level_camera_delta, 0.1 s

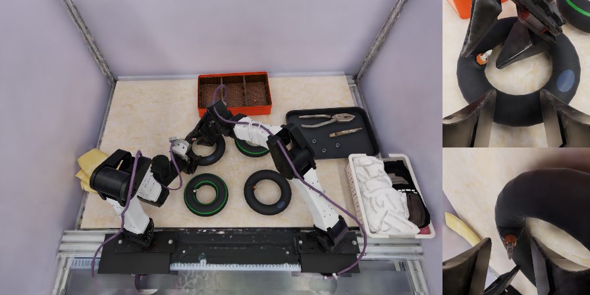R -138 932 562, -64 70 32, 62 71 -33, 45. L -142 924 485, 54 22 81, 83 0 -55, 51. Camera 979, -3 88 48, 100 4 0

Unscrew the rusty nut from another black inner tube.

R500498502501500501501 L495526486488500504499
